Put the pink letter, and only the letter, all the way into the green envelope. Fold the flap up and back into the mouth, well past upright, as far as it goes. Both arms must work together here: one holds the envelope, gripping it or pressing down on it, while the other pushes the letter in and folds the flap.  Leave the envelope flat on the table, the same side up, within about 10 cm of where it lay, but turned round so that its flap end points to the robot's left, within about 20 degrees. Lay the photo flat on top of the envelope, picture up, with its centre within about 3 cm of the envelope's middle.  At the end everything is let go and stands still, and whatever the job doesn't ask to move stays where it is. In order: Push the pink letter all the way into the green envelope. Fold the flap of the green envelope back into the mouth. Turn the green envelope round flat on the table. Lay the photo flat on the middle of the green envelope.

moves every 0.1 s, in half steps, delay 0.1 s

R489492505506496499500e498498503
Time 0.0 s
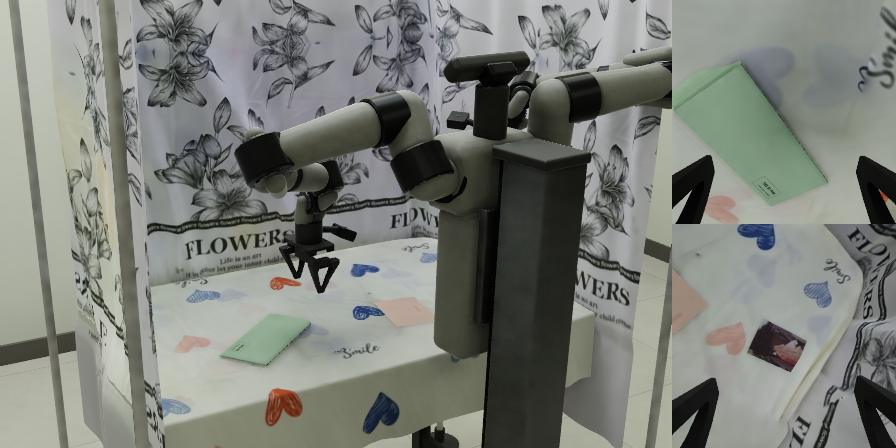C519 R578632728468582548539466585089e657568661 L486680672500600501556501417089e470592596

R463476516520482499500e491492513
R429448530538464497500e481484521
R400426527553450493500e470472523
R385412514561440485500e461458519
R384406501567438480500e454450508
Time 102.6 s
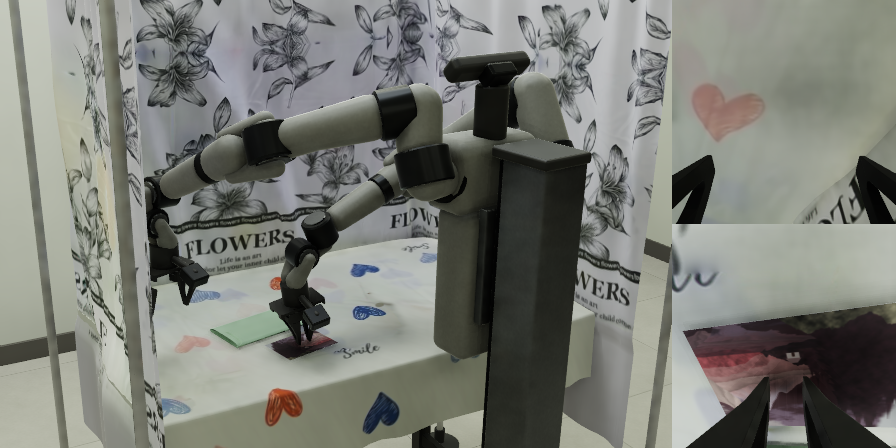C519 R482709664513599510413516453021e549615693 L415684649500600500434500425089e470590616

R500504500
hold
R500500500
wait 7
R499498502
R499496502
R499484502
R499474502
R498472503501516503540
R498480511501534503540
R502488508500540500540
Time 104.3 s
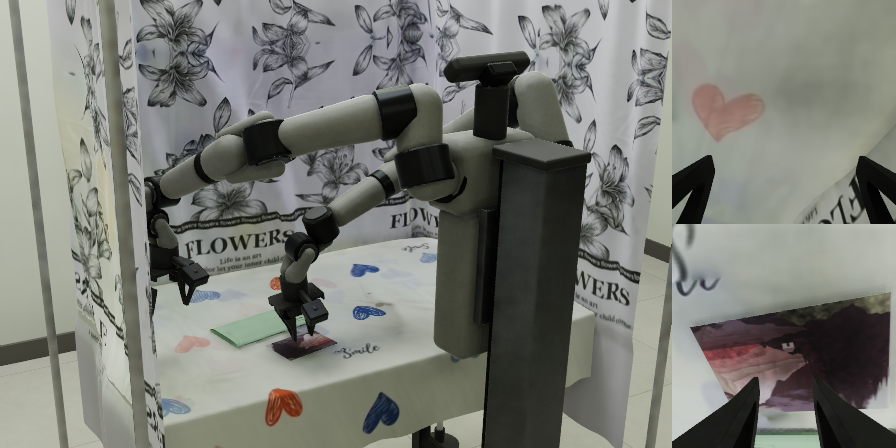C519 R482705663512599509411515458045e550613694 L415684649500600500434500425089e470590616

R501488506501540503535
R502490501501540503524
R500490500498540503510
R497492501498540503500
R497492498498538503500
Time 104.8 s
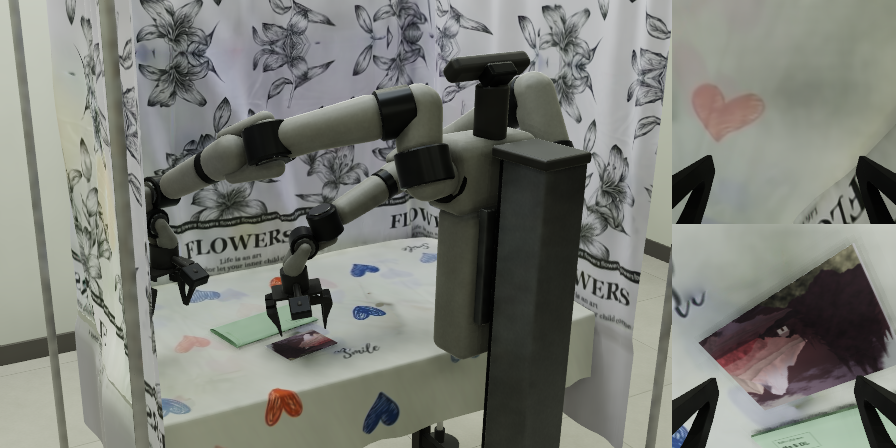C519 R482702664513599506401513492089e551614695 L415684649500600500434500425089e470590616

R496494499498538503500
R493492496497538505500
R493494496498538506500
R493494496498538506500
R492496494498540506500
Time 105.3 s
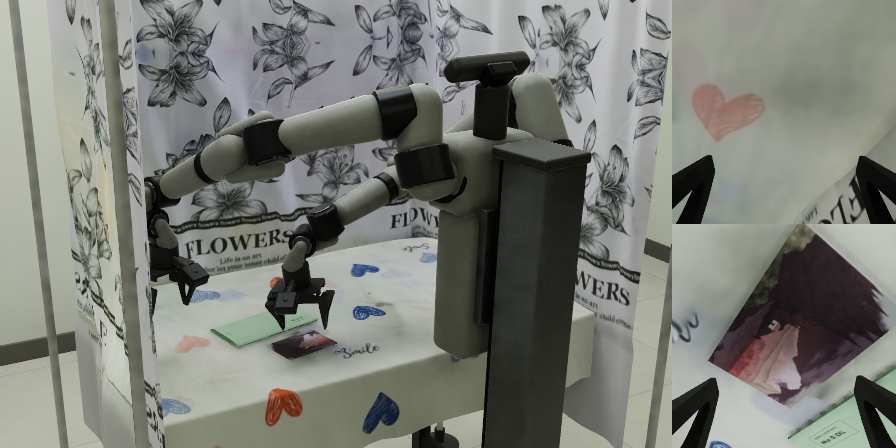C519 R483701666512599502404511526089e551617695 L415684649500600500434500425089e470590616

R490494493498538506500
R490496493498538506500
R491496496498538506500
R491498496498538506500
R491500496499538504500
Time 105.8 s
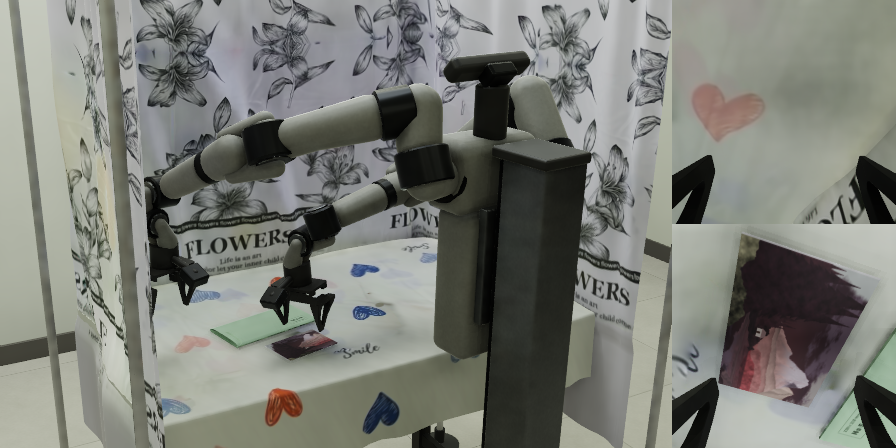C519 R482701665508600498418507556089e551622693 L415684649500600500434500425089e470590616

R491502496498540503500
R491502496497540505500
R492500497499522504500
R496500499501506503500e495498497
R493498503
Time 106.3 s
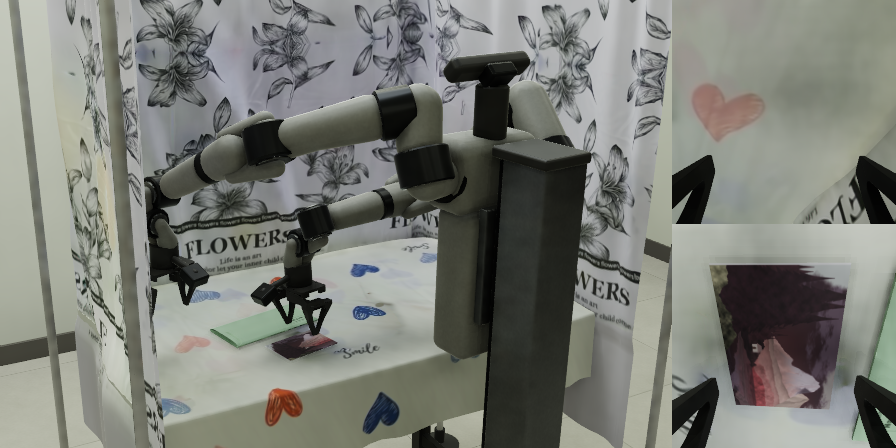C519 R481701664505600495436507576089e550628690 L415684649500600500434500425089e470590616

R494496506
R493496507
R494496506
R495498504
R495498504
